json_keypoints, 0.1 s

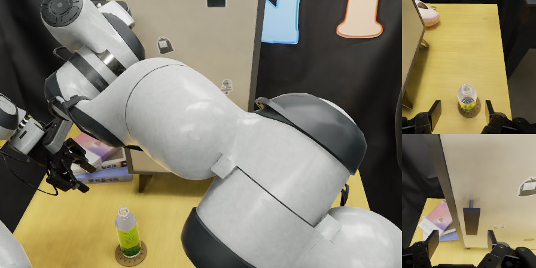R 477 208 577, 70 3 -72, 5 -100 0, 72. L 334 280 324, 3 -64 -77, -100 -4 0, 65. Camera -333 -71 1080, 75 7 -65, 9 -100 0
{"right": {"points": [393.8, 204.4, 663.1, 475.3, 254.3, 577.1, 479.6, 162.2, 577.1]}, "left": {"points": [330.4, 356.6, 415.9, 291.3, 278.1, 323.7, 376.1, 281.4, 324.0]}}

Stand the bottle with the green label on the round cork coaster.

{"right": {"points": [377.5, 195.5, 684.5, 458.4, 243.0, 596.6, 460.4, 150.7, 597.0]}, "left": {"points": [330.5, 356.7, 415.9, 291.3, 278.2, 323.7, 376.1, 281.4, 324.0]}}
